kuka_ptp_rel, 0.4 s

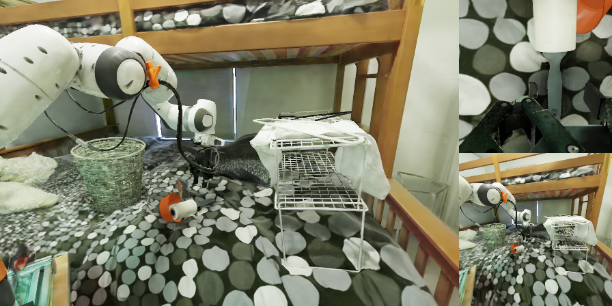R joints 20 48 12 -78 -8 115 20, 589 343 122, -20 -6 -98, -24 97 -2, 56. Camera 210 -486 533, 52 80 -30, 83 -55 -4

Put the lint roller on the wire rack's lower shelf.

PTP_REL {A1 2.59, A2 15.84, A3 -0.82, A4 21.92, A5 -0.21, A6 -8.76, A7 -2.96}
GRIP(55.4)
